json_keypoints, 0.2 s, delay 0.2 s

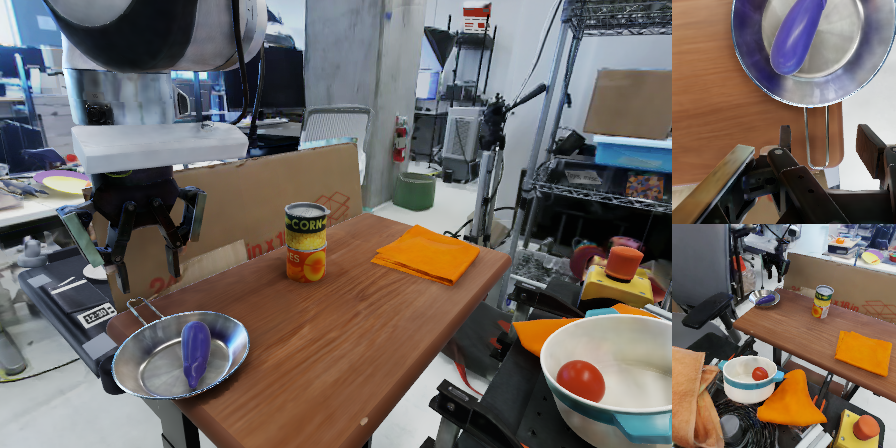R 661 272 83, 1 1 -100, 8 100 1, 51. Camera 261 417 303, 60 -71 -36, -75 -66 5
{"arm": {"points": [660.1, 271.4, 202.6, 658.0, 236.8, 82.4, 663.5, 307.6, 82.9]}}

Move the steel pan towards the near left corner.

{"arm": {"points": [680.7, 273.0, 193.6, 680.1, 237.6, 73.6, 681.0, 308.6, 73.7]}}
